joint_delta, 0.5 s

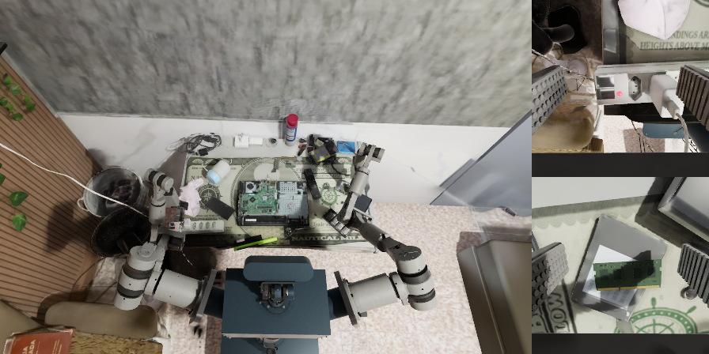R joints -44 103 140 -78 -31 107 65, 557 -403 41, 0 -13 -99, -100 6 0, 81. L joints 44 92 -100 -108 -21 150 -29, 369 442 111, -1 0 -100, 4 -100 0, 81. Camera -162 29 1341, 51 0 -86, 2 -100 1

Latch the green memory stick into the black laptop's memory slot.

R499505500498499497499500
